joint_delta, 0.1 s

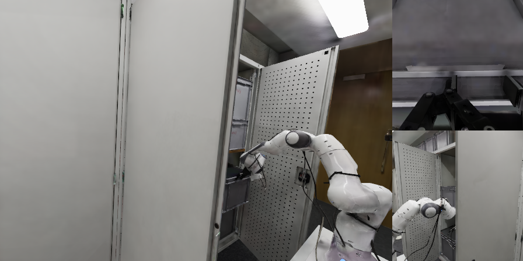R joints -25 41 14 -103 48 177 -64, 735 -204 302, 58 2 -81, 1 100 2, 63. Camera -48 903 832, 80 -59 -9, -58 -81 9

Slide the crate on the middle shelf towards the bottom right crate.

R529580478628477492515501
